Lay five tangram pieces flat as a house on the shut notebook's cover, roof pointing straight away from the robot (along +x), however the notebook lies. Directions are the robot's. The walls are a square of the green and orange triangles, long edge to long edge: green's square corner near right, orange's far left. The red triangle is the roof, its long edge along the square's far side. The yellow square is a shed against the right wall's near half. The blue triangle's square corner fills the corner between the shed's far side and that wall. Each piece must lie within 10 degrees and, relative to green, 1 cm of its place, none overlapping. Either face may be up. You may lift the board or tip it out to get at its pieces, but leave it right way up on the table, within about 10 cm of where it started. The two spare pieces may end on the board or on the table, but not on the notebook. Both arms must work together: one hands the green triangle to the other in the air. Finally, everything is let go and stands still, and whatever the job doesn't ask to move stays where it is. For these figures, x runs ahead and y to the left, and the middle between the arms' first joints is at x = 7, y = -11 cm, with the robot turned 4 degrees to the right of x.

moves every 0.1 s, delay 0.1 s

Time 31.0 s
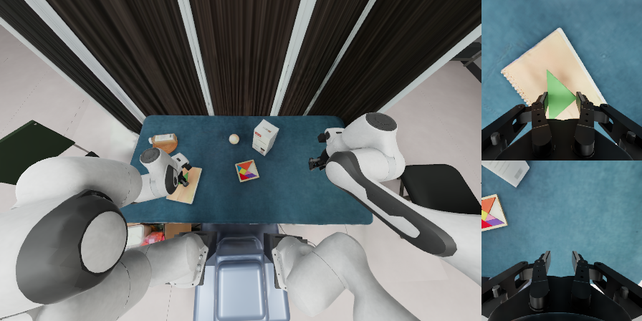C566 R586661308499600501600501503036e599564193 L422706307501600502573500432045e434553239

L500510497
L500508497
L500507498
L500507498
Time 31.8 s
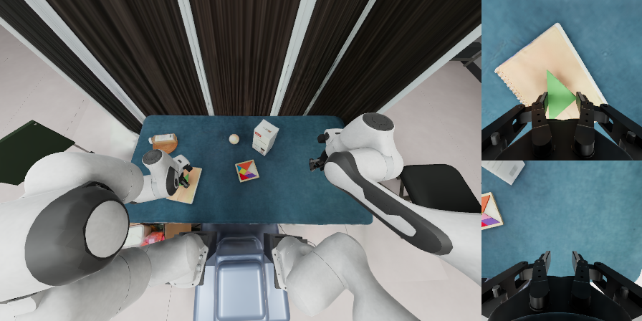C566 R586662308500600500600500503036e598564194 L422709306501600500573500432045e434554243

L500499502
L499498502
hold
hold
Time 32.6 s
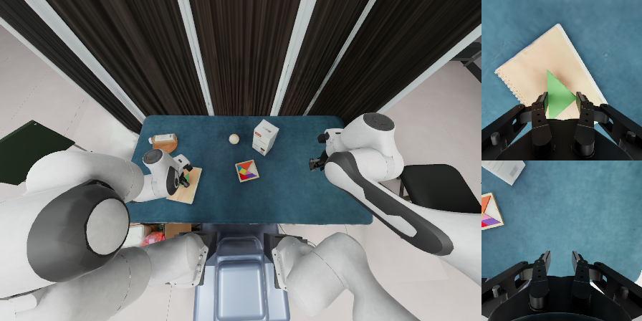C566 R586662308500600500600500503036e598564193 L422709307501600501573500432045e433554243

hold
hold
hold
L497505498
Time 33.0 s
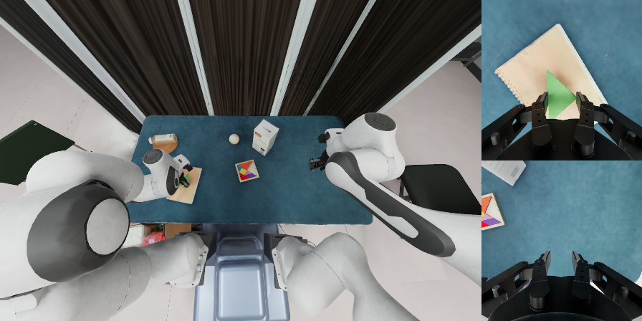C566 R586661308500600500600500503036e598564193 L422709307501600501573500432045e433554244

L495509497
L493513497
L494512498
L495513499
L497512501
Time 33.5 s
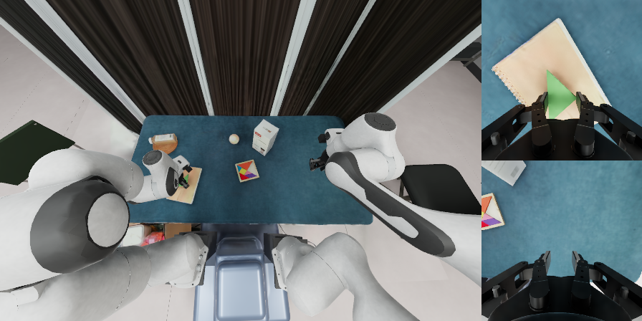C566 R586661308500600500600500503036e598564193 L421711305501600500574499432045e432554245

L497510502
L497509503
L497508503
L497507503
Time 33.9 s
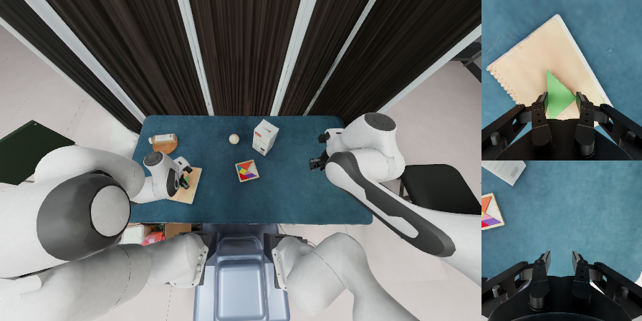C566 R586661308500600500600500503036e598564193 L421713305501600499574499432045e432555248

L497507503
L497506503
L497506503
L498506503
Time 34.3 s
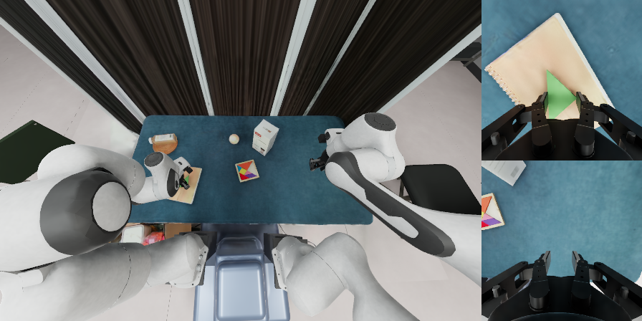C566 R586661308500600500600500503036e598564193 L421714305501600499573499432045e431556249

L498506503
L498507503
L498507503
L498507503
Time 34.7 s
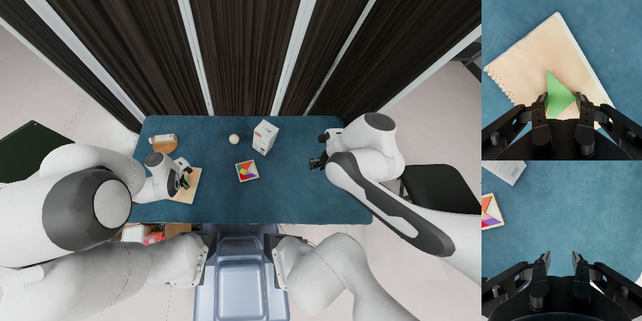C566 R586661308500600500600500503036e598564193 L421715305501600499573499432045e431556250

L498506503
L498505503
L498505503
L498505503
L498505503
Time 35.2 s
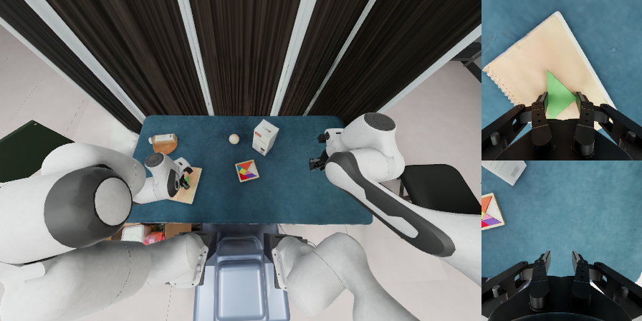C566 R586661308500600500600500503036e598564193 L420715305501600500573500432045e431556251

L499504502
L499504501
L499504501
L499504501
L500504501
L500504501
L500504501
L500504501
L500504501
L500504501
L500501501
L501498501
L502498501
L504498500
L504498500
L504499500
L504499500500500500519
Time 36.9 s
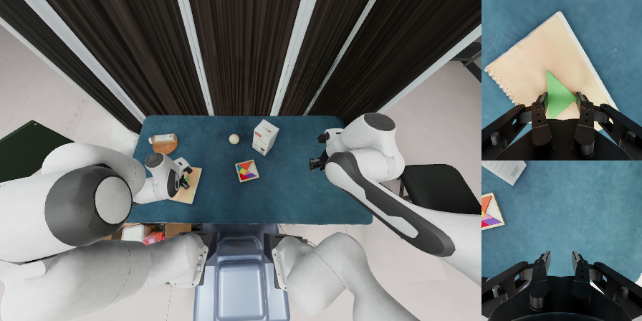C566 R586661308500600500600500503036e598564193 L420715306501600500573500432045e431556251

L504499500500500500519
L504499500500500500519
L504499500500500500514
L503498500
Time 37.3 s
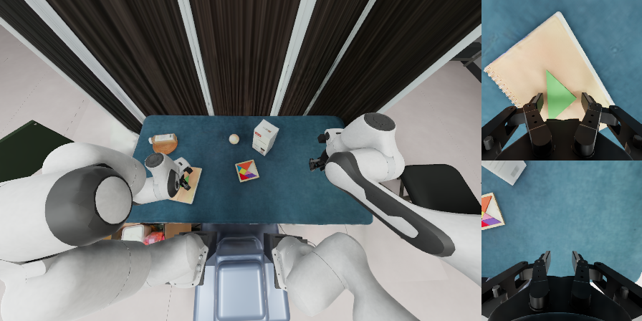C566 R586661307500600500600500503036e598564193 L420715306501600500573500432063e431556251

L502498500
hold
hold
hold
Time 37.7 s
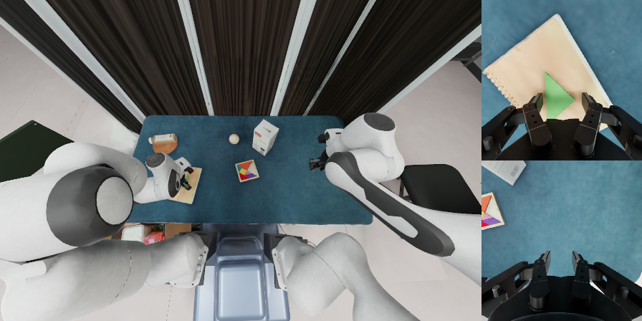C566 R586662307500600500600500503036e598564193 L421715306501600500573500432063e431556250

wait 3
L500488500
L501477500
L509468502500504503500
L518460503501509505500
L531465505502515509500
L539473504503519512500
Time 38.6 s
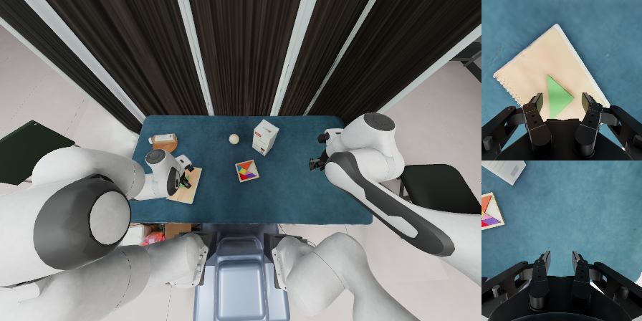C566 R586662307500600500600500503036e598564193 L425708309497600501568503427063e434554244

L544482501503522513495
L545489499503523514495
L529493497501516510495
L524494498501516511500
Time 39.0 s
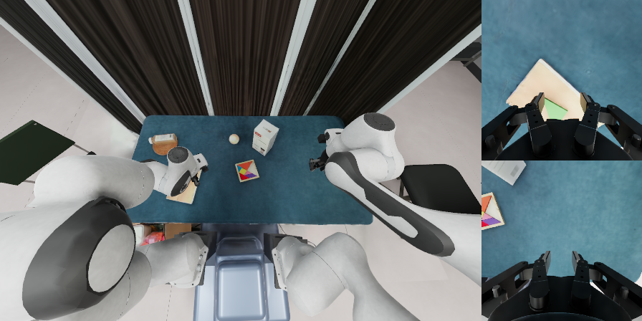C566 R586662307500600500600500503036e598564193 L440704311487599507550513415058e438553239

L522493502502518512500
L527491507503520515500
L533490510504522516500
L536490512504523516494
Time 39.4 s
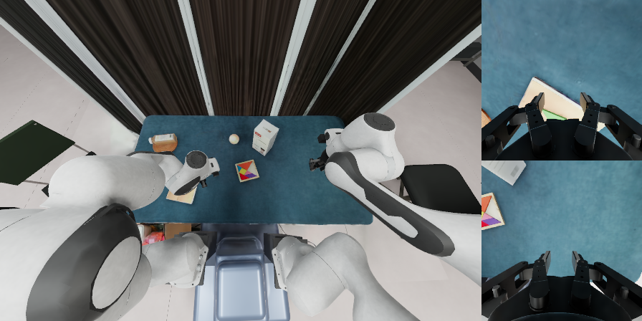C566 R586661308500600500600500503036e598564193 L448704311480597512534519408058e441553238

L538491512504523516494
L539493512503523516493
L540495513503523515500
L542497513503523515500
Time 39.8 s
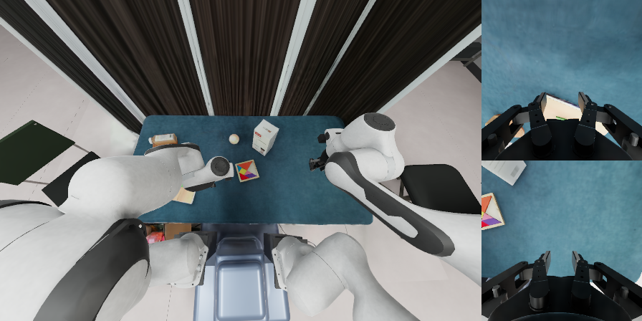C566 R586661308500600500600500503036e598564193 L461700314469592525505528404052e445553238

L542500513502523515500
L543502513502523515495
L544503514502522515495
L544503514502522514494
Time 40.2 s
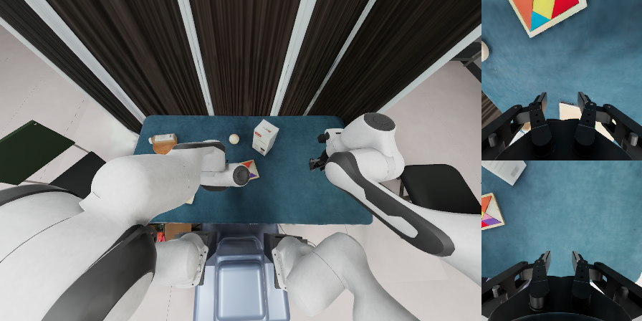C566 R586661308500600500600500503036e598564193 L474698317463586537478530407047e448554241

L545503514502522514500
L545502514502523514500
L544502514502523515500
L544502515501524516500
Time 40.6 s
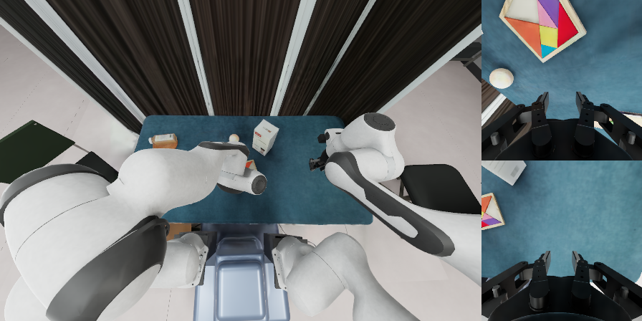C566 R586661308500600500600500503036e598564193 L486697319462580547457530415045e451556247

L544502515501524516500
L544502515501524516494
L543502515502524516494
L544501515502524516492
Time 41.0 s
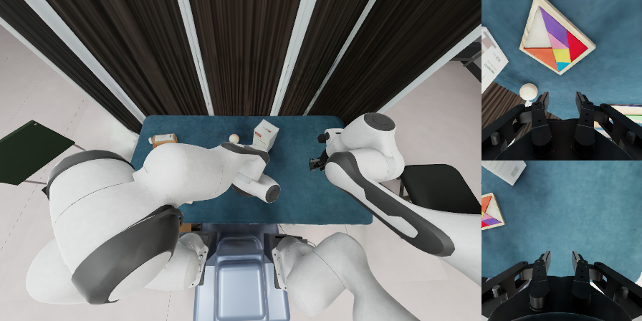C566 R586661308500600500600500503036e598564193 L501696323465572560432525431039e455559253

L546501515502524516500
L546501515502524516500
L543502515502522515500
L533503513502517512500
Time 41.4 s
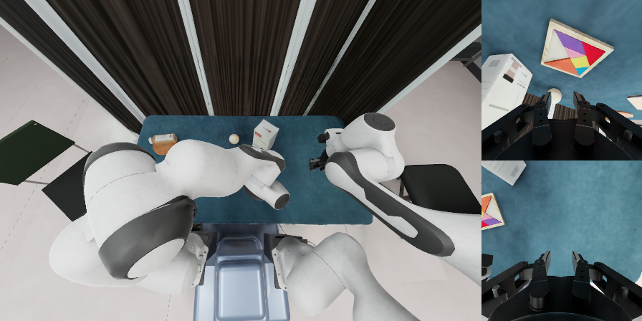C566 R586661308500600500600500503036e598564193 L515695326471565570415516450037e459563258

L526508512502516512500
L520511511502515512500
L516512510501514511500
L511511508501511509500
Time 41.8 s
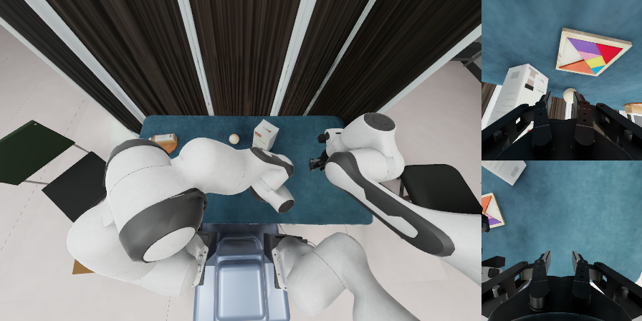C566 R586661308500600500600500503036e598564193 L522696327476561575408510463037e462566262

L508511508501509508495
L505510508501508507495
L504511508501508507495
L503512507501507507500
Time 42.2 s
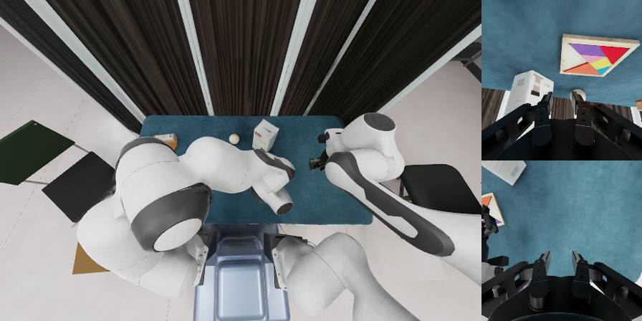C566 R586661308500600500600500503036e598564193 L523699327479560577405506469032e464568264

L503512507501507507500
L503511506502507506500
L503508506501505505500
L502505506501503504500
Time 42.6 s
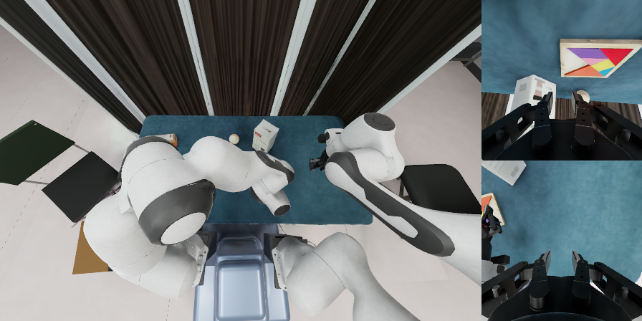C566 R586661308500600500600500503036e598564193 L524702328482559579403503475032e465569266

L502502506501502504500
L502501507501502504500
L502501506501502504500
L502502506501502503500
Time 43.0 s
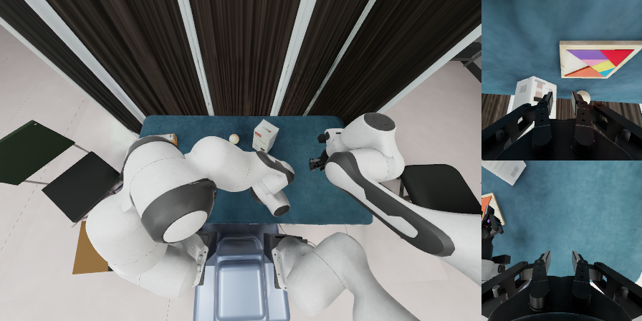C566 R586661308500600500600500503036e598564193 L524702328481559579403502476032e465570267

L501502505501502502500
L501503503
L500502502
hold
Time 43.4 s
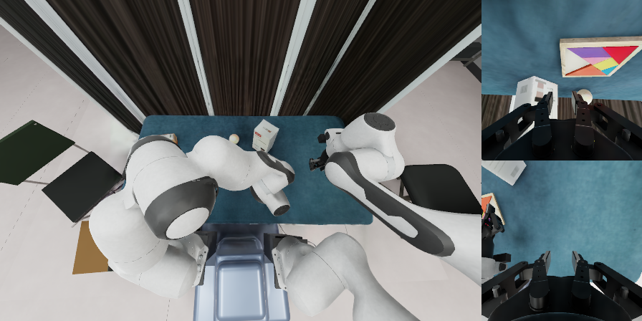C566 R586661308500600500600500503036e598564193 L524703329482558580403500477032e466571268

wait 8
L499506499500499500500
L499513499
L499522498500497500500
L500528498500497500500
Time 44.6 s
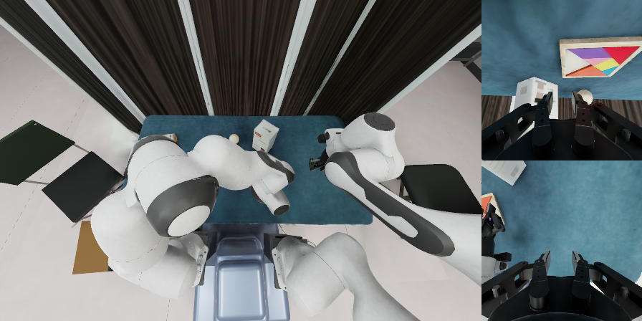C566 R586661308500600500600500503036e598564193 L524704329481557580403499477032e466572269

L502526498500497499500
L504525498
L504521499
L503515500
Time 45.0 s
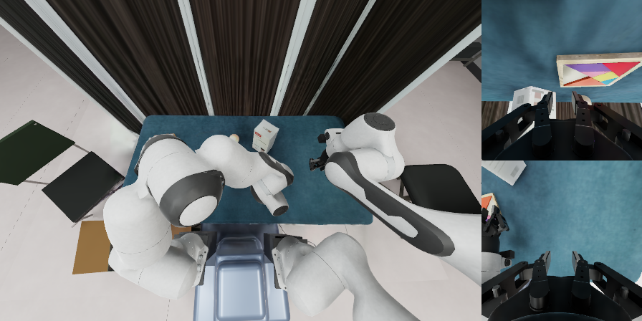C566 R586661308500600500600500503036e598564193 L523710329480558579403499476032e468576272

L503513500
L503511500
L503510500
L503509499
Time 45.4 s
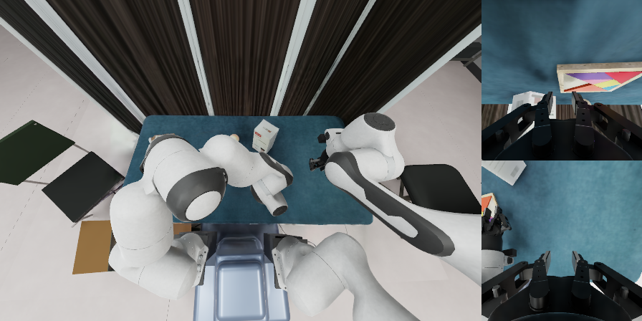C566 R586661308500600500600500503036e598564193 L523713329480558579403499476032e469578274

L503508499
L503508499
L503507499
L503507500
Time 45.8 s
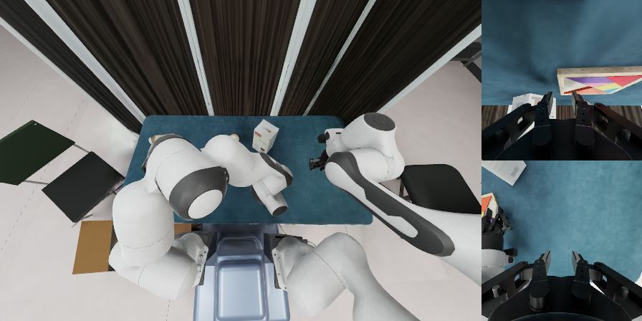C566 R586661308500600500600500503036e598564193 L524714329480558579403499476032e470578275

L503507500
L503507500
L502507499
L502507499
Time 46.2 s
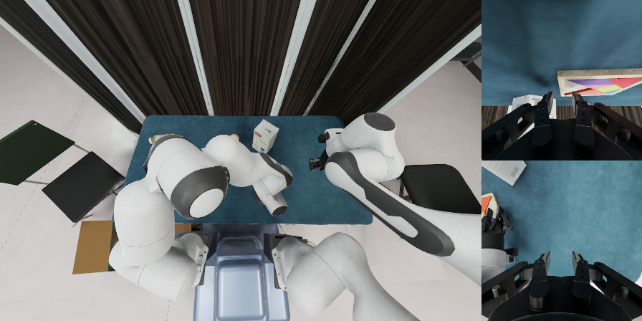C566 R586661308500600500600500503036e598564193 L524715329480558579403499476032e470579275

L502507499
L503507499
L503506499
L503505499
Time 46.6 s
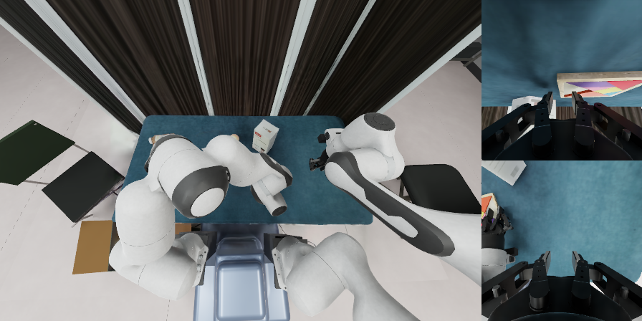C566 R586661308500600500600500503036e598564193 L523716329480558579403499476032e470580275

L503505499
L503504499
L502504499
L502503500
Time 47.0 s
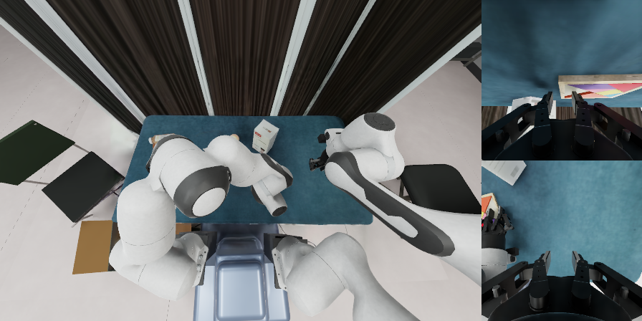C566 R586661308500600500600500503036e598564193 L524716329480558579403500475032e471580276

L501502500
L501502500
L500502499
L500502499
L500502499
L500502499
L500502499
L500502499
L500502499
L500502499
L500501499
L500499499
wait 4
L500499499499500500468
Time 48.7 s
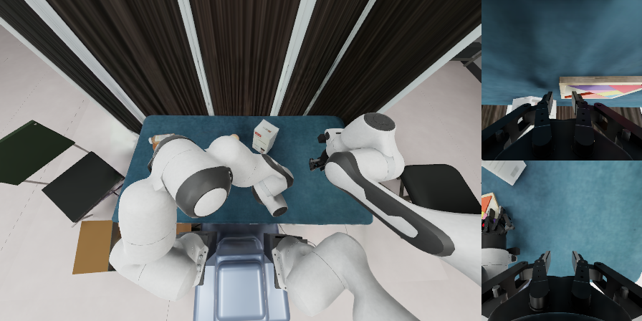C566 R586661308500600500600500503036e598564193 L524716329479557580403500475032e471581276

L500499499499500500468
L500499499499500500468
L499500499499500500484
L498500499499499500493
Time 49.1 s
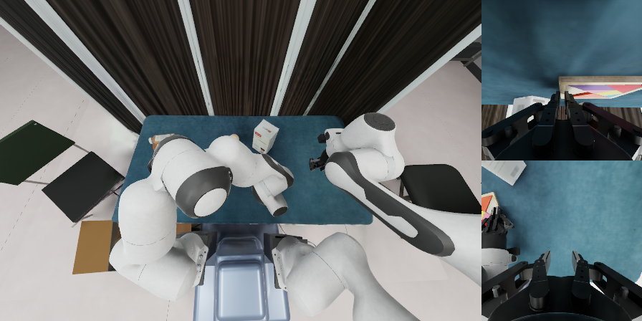C566 R586661308500600500600500503036e598564193 L525716329480557580403501475008e471581276

L498500499499499500493
L498500499499499500493
L498500499
L498500499
L498500499
L498500499
L498500499
L498500499
L498500499
L498500499
L498500499
L498500499
L498500499
L498500499
L498500499
L498500499
L498500499
L498500499
L498500499
L497490495496499500493
L496481492494498499493
L494471482486497497493
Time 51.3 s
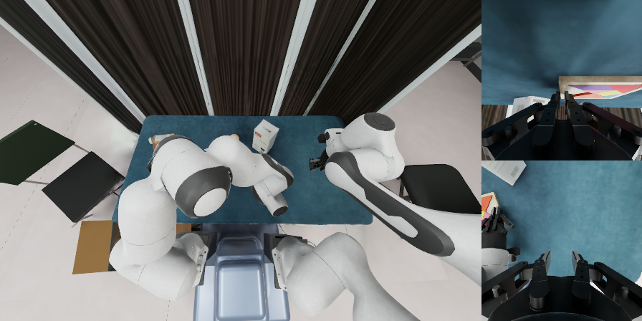C566 R586661308500600500600500503036e598564193 L525716329480559578403501474008e470579275

L491461474481496496493
L487456470478496495493
L482453471479496494493
L478456473480496495493
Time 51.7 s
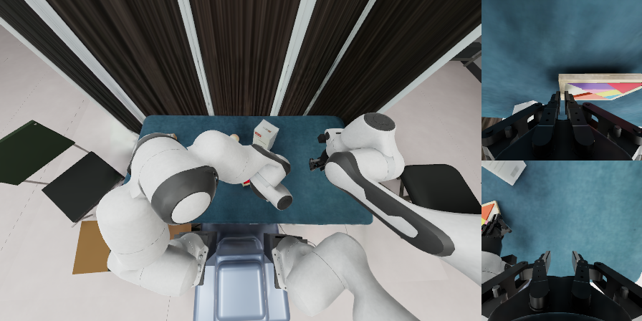C566 R586661308500600500600500503036e598564193 L527710320482579559405502469008e462571270

L475461473480496495493
L474468473480496495493
L474473472480497495493
L473478472480497495493
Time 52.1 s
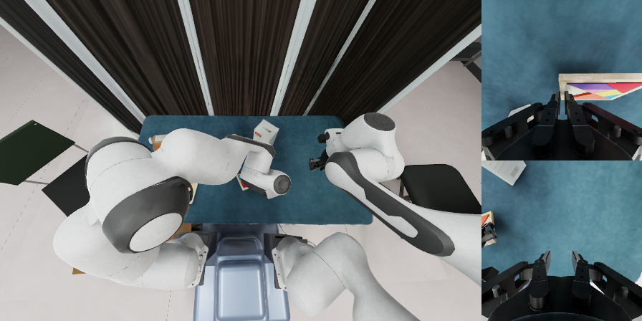C566 R586661308500600500600500503036e598564193 L525703314488592538407503464008e454563262

L472481472480497495493
L471484472480497495493
L470486472481497495493
L469489472481497495493
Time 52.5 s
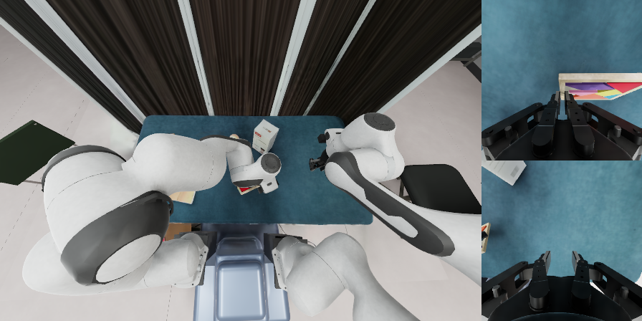C566 R586661308500600500600500503036e598564193 L522698307498599512409503459008e449559255

L468492471481497495493
L468496470481498495493
L467499469480498495493
L468503467479498495493
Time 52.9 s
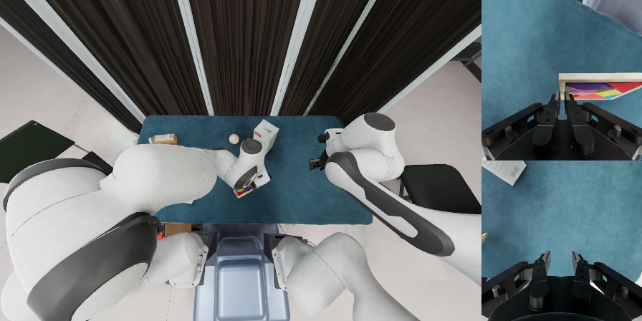C566 R586661308500600500600500503036e598564193 L516695300513598487412505452007e447556247

L470506466478498494493
L471511464477498493493
L473514463476498491493
L478515468474499488493
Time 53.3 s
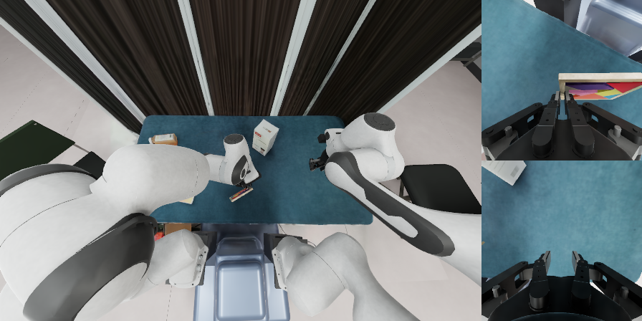C566 R586661308500600500600500503036e598564193 L509696295521593470415502448007e444556248

L483515472472499486493
L489512484471500483493
L494508494470501481493
L494505506470502481493
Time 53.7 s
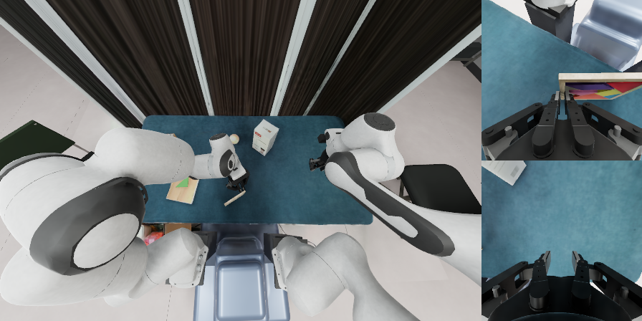C566 R586661308500600500600500503036e598564193 L502700291533581451417500445007e435561260

L493504513470503481493
L490505519471503481493
L488506522472504481493
L486506526472504481493
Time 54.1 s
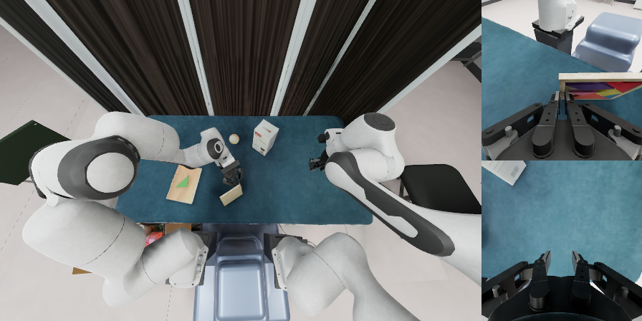C566 R586661308500600500600500503036e598564193 L497702298545559433418500443007e421575277

L484506529472505481493
L482507532473505482493
L481508535475505483493
L487506526481506487493
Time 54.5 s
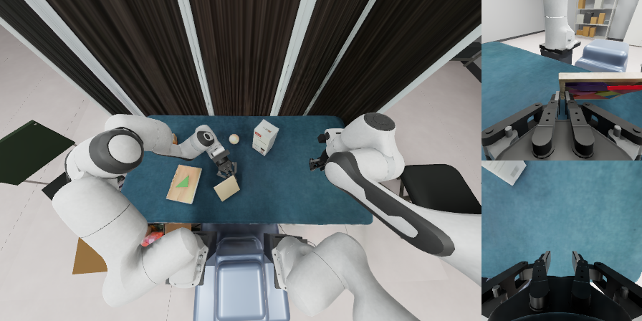C566 R586661308500600500600500503036e598564193 L491705308555532423418499442007e411594290

L488502525484506488493
L489496522486507490493
L488492521487507491493
L488491520489507493493
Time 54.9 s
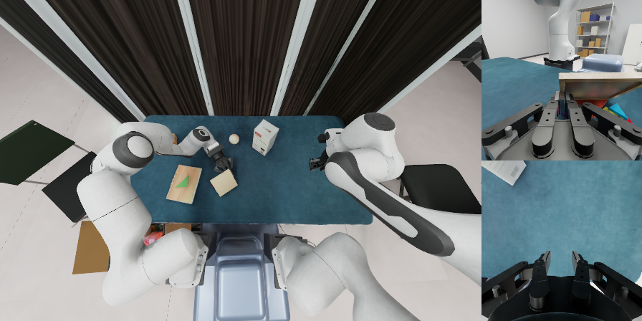C566 R586661308500600500600500503036e598564193 L487707316557515419418501442007e408611296

L491491515491507495493
L491485515493506496493
L490478517495506498493
L492478512496506499493
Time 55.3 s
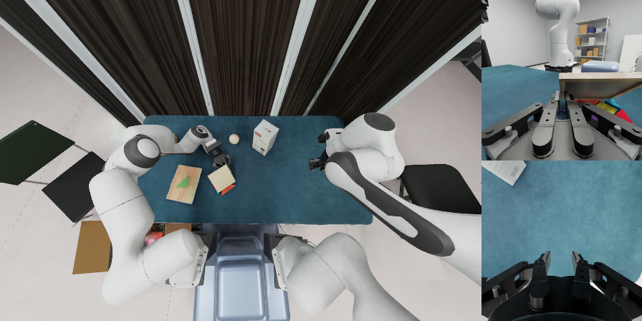C566 R586661308500600500600500503036e598564193 L484707321557508419418501442007e409619298

L494480508497506499493
L498484502498506499493
L501487498497506499493
L502488496497506499493
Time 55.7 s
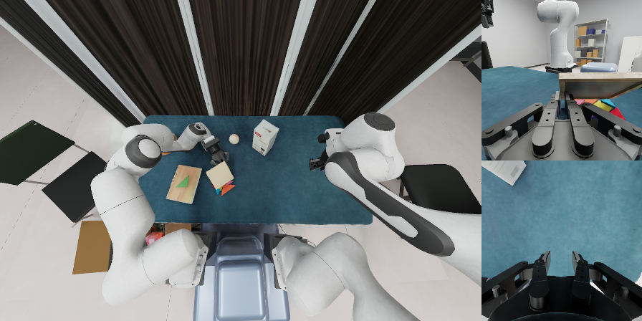C566 R586661308500600500600500503036e598564193 L482705324557507418418501443007e409620299

L501488496497506499493
L501489498498505500493
L500492499499503500493
L499496500
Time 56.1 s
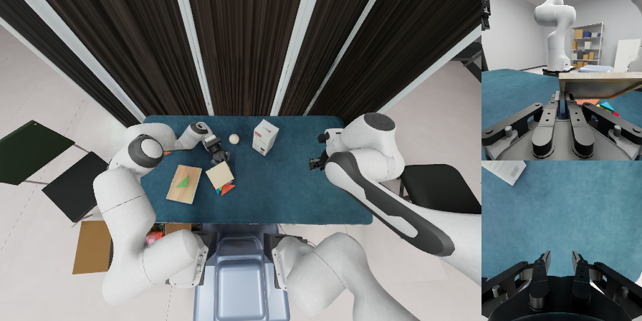C566 R586661308500600500600500503036e598564193 L483703323554505416416500446007e410620299

L498498500
L497499499
L498500499
L498500499
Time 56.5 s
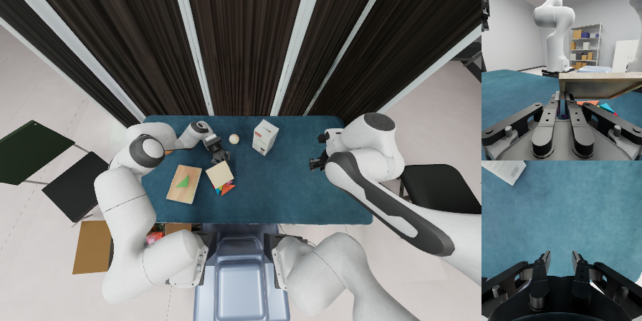C566 R586661308500600500600500503036e598564193 L482702323553505415415500447007e411620299

L498500499
L498500499
hold
hold
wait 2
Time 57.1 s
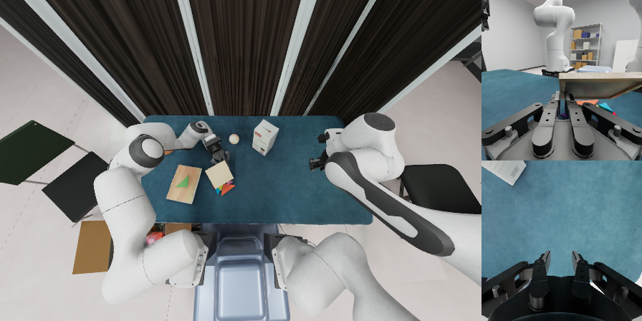C566 R586661308500600500600500503036e598564193 L482702323553505415415500447007e411618299

L501500498
L501500498
L506494499506501504493
L510488500512501508493
L515483502519500512493
L515477501523500515493
L513475499525501517493
L511476496526501519493
